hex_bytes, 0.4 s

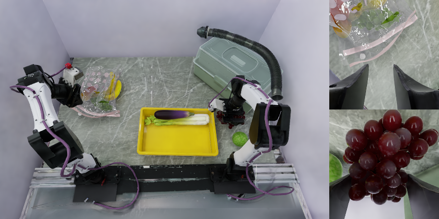R 360 879 480, -6 100 -1, 0 1 100, 79. L -371 736 486, 40 76 52, 80 -1 -60, 39. Camera 942, 1 86 51, 100 -1 0

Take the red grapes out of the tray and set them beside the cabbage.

7F97F88A38008008008FF8008008008008008008BE
